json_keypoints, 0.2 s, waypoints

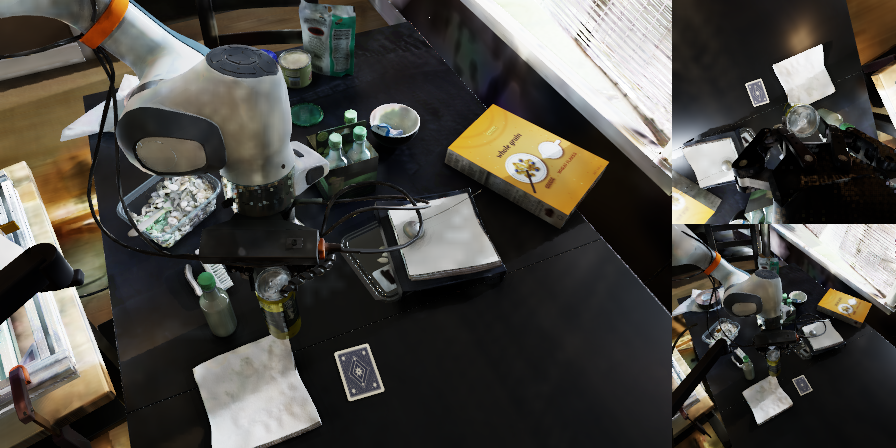R 396 -362 206, -8 -13 -99, -83 55 -1, 56. Camera 265 -736 844, 33 52 -79, 84 -54 -1
{"arm": {"points": [405.0, -346.4, 324.6, 427.4, -382.8, 206.3, 364.5, -341.0, 205.6]}}

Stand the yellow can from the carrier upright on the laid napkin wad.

{"arm": {"points": [366.7, -363.6, 326.2, 376.7, -385.9, 207.4, 347.6, -366.0, 206.4]}}
